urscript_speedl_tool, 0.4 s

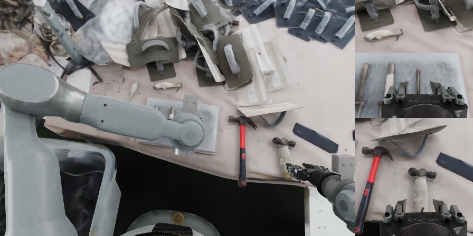R 399 772 181, 1 87 50, 100 0 -3, 56. L 44 797 359, 8 86 50, 99 0 -15, 48. Camera 870, 0 91 42, 100 0 0

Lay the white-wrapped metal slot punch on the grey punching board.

speedl(in_tool([0.000, 0.000, 0.000, 0.00, 0.00, 0.00]), a=5) # right
rq_move(112) # right
speedl(in_tool([0.066, -0.056, 0.034, -0.03, 0.06, 0.02]), a=5) # left
rq_move(134) # left
